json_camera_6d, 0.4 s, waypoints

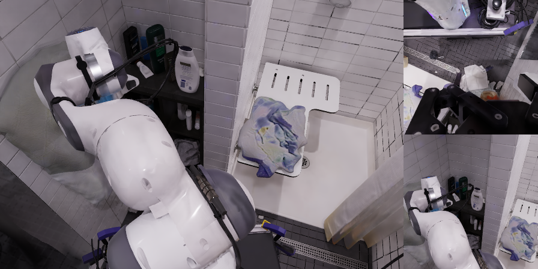R -220 33 855, 15 77 62, -99 14 7, 85. Camera 1054, 0 -60 -80
{"arm": {"position": [-0.220, 0.033, 0.855], "rotation": [0.033, 0.618, -0.785, -0.988, 0.136, 0.066], "gripper": 0.085}}

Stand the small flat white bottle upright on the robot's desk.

{"arm": {"position": [-0.192, 0.057, 0.879], "rotation": [0.214, 0.546, -0.810, -0.951, 0.304, -0.046], "gripper": 0.085}}
